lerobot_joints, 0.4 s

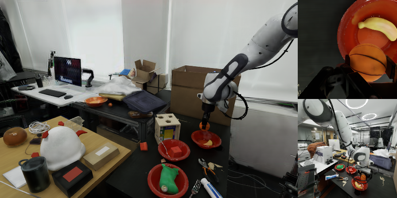R joints -23 56 3 -94 -6 152 -34, 622 -231 111, 1 -2 -100, -29 96 -2, 56. Camera 261 590 606, 69 -63 -36, -67 -74 1
{"j1.pos": -23.5, "j2.pos": 56.1, "j3.pos": 2.9, "j4.pos": -93.8, "j5.pos": -6.1, "j6.pos": 151.7, "j7.pos": -34.5, "grip.pos": 64}

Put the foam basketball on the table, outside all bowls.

{"j1.pos": -24.1, "j2.pos": 54.2, "j3.pos": 3.7, "j4.pos": -96.2, "j5.pos": -5.8, "j6.pos": 151.0, "j7.pos": -35.1, "grip.pos": 19}
